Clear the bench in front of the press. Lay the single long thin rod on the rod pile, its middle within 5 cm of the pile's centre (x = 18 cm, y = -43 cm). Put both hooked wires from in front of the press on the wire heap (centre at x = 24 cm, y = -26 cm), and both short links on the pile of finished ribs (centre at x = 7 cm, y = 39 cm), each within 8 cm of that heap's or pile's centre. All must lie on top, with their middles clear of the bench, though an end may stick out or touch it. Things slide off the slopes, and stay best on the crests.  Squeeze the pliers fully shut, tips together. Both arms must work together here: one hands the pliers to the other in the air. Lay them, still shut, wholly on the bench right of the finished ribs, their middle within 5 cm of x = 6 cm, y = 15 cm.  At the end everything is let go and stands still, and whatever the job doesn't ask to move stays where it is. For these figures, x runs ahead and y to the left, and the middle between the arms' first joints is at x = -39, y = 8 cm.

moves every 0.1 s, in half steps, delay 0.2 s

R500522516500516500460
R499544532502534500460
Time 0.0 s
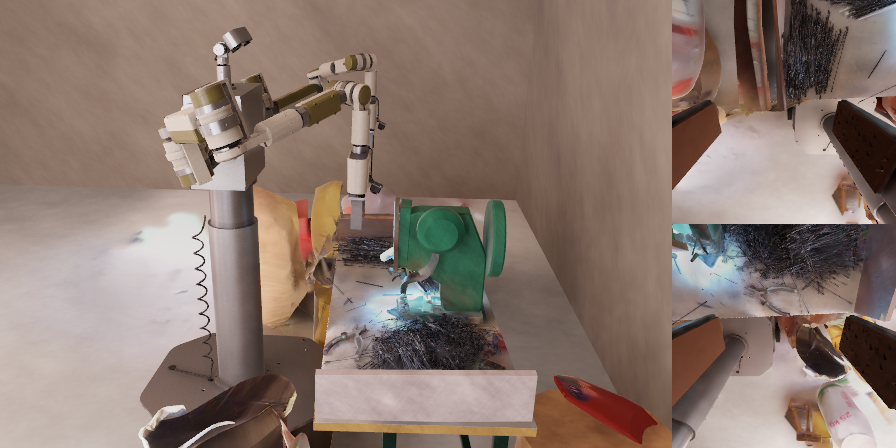C520 R513629617498600500489500401084 L530630805500600501490501401084

R497564547500552502465
R494578557500566502480
R491586565500570502492
R489586564500568504500
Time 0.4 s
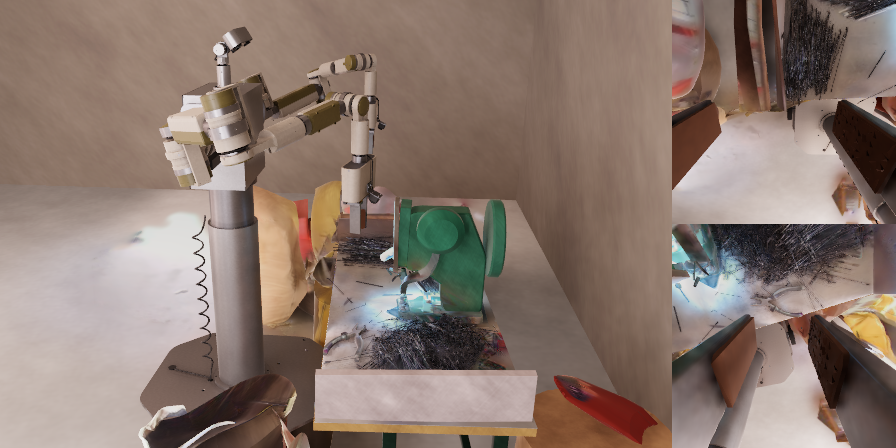C520 R514641626500600501452501412031 L530630805500600501490501401084

R487594570502568504500
R486596574502570502500
R482604578500570502500
R480610581500570504500
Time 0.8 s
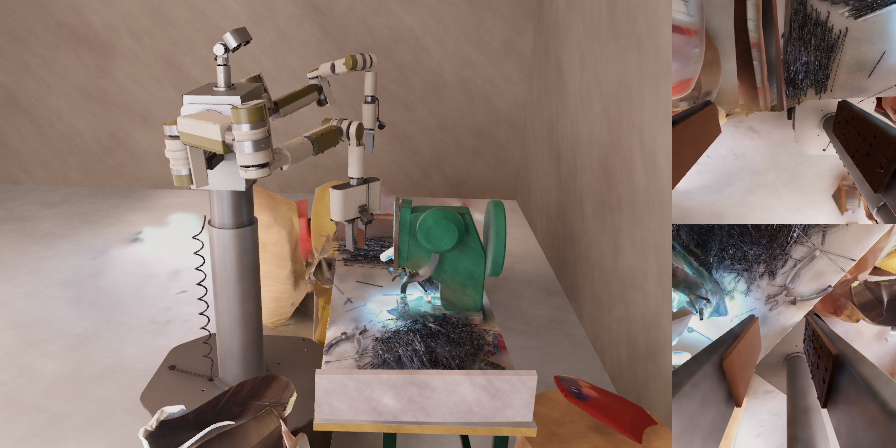C520 R513660641501600502413502451030 L530630805500600501490501401084

R483612582502570504500
R484610580500570504500
R486606574500570504500
R489604570500570504500
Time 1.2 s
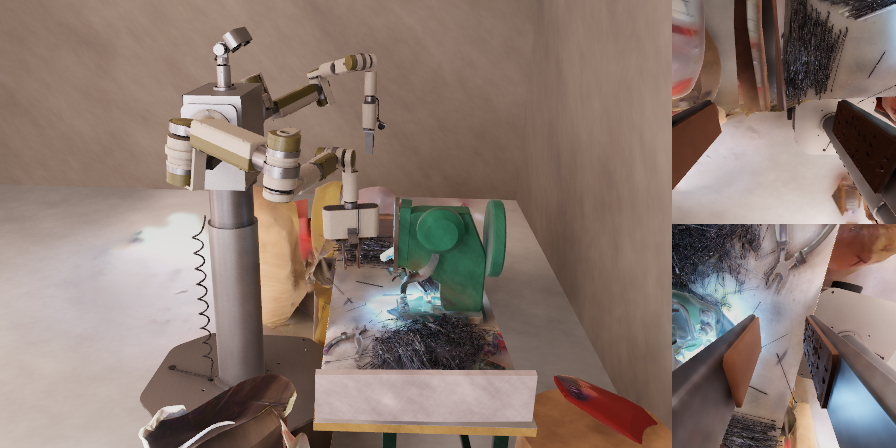C520 R511682659502600501400502504030 L530630805500600501490501401084

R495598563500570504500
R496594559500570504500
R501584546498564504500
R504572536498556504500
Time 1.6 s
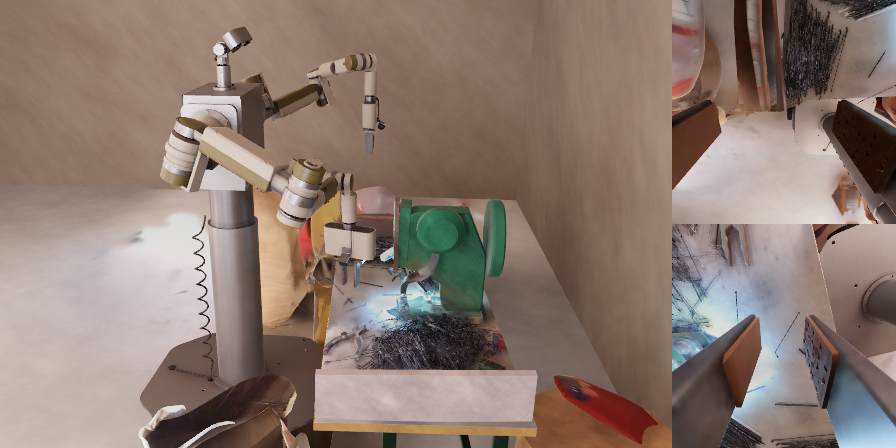C520 R511701672502600501416501555030 L530630805500600501490501401084

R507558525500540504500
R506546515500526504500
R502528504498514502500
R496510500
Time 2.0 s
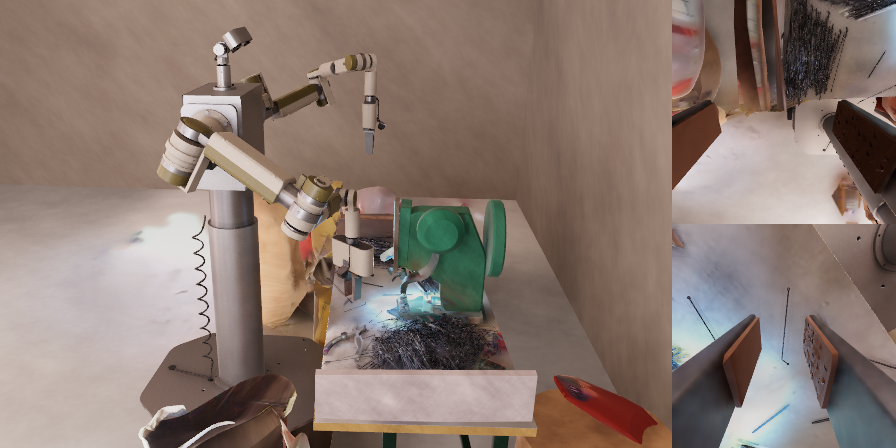C520 R513713679501600500438501578030 L530630805500600501490501401084

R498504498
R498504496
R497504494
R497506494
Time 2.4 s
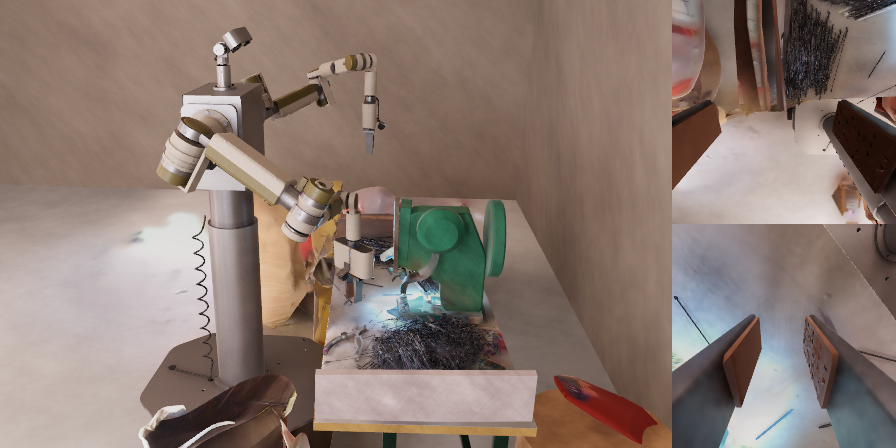C520 R513714679501600500438501579029 L530630805500600501490501401084

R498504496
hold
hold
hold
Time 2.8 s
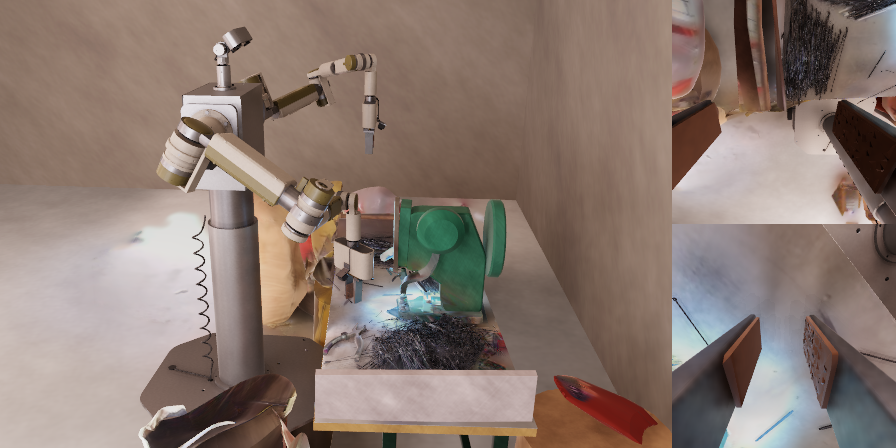C520 R513714679501600500438501579029 L530630805500600501490501401084

R489494525502486498500
R477488551506470495500
R476496595502450500500
R481508625496436502500
R515500619496440502500
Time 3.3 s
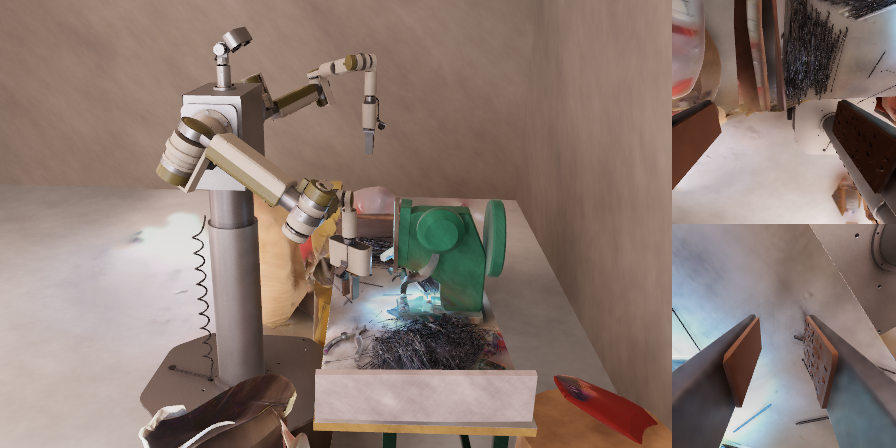C520 R510714689502600501423501564029 L530630805500600501490501401084

R546488594494448505500
R551494549500468500500
R542508514506484497500
R522510496502494500500
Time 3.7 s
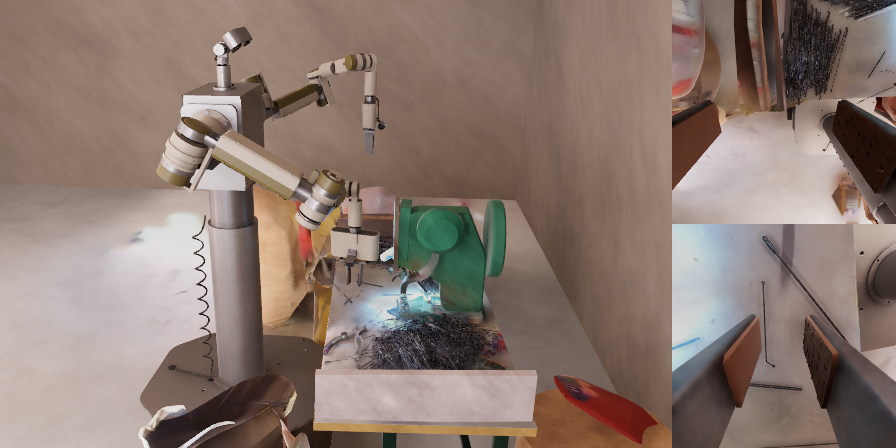C520 R516713709500600500405500530029 L530630805500600501490501401084

R504502498
hold
hold
hold
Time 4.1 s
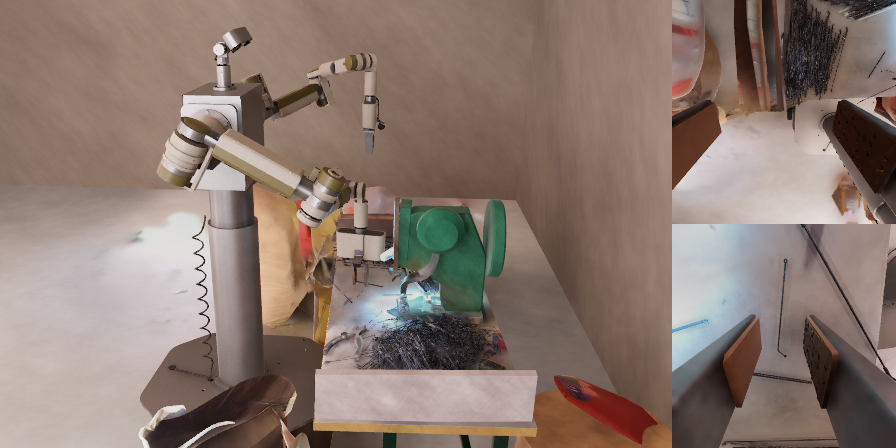C520 R519715707501600500404501528029 L530630805500600501490501401084

R498514504500500500490
R497528506500500500490
R494528505
R496524502
R498518502
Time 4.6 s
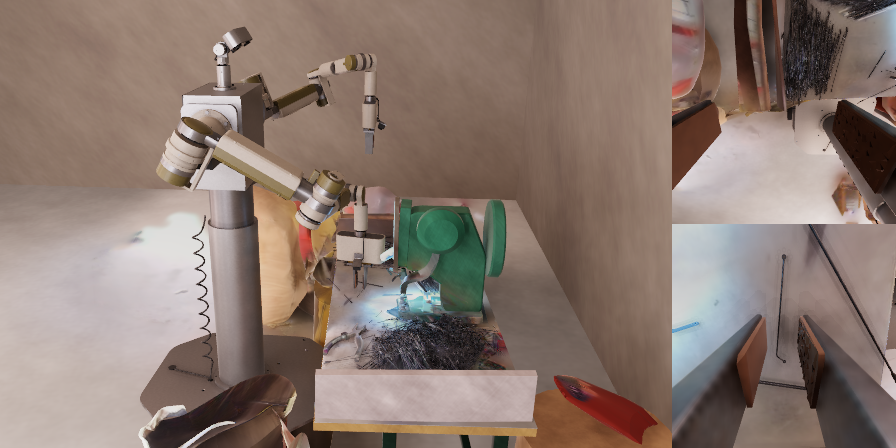C520 R519719708500600500404500528021 L530630805500600501490501401084

R498514500
R500510500
R500510500
R500506500
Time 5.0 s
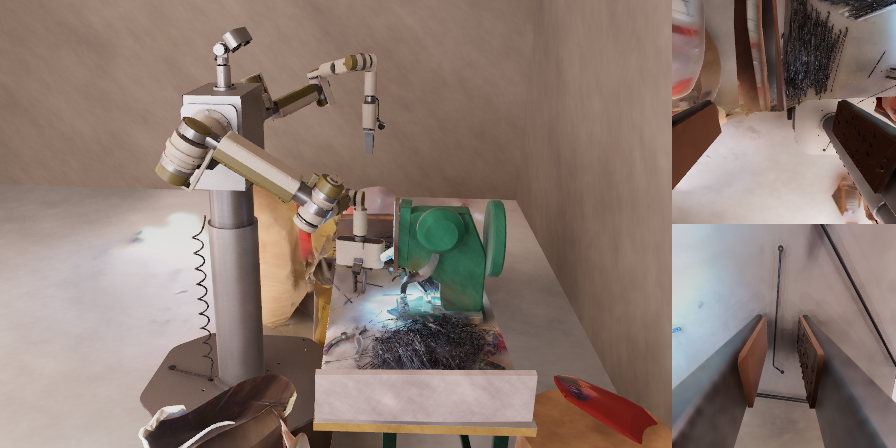C520 R519722708500600500404500528021 L530630805500600501490501401084

hold
hold
hold
R498500500500500500490
R500502500500500500490
